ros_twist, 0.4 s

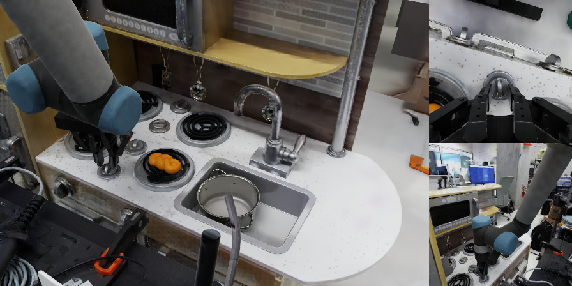R 543 133 41, 0 1 -100, -29 96 1, 24. Camera 21 -460 701, 66 40 -63, 52 -85 0

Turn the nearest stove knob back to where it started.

twist: {linear: {x: -0.001, y: 0.001, z: -0.001}, angular: {x: 0.00, y: 0.00, z: 0.00}}
gripper: {position: 0.024}
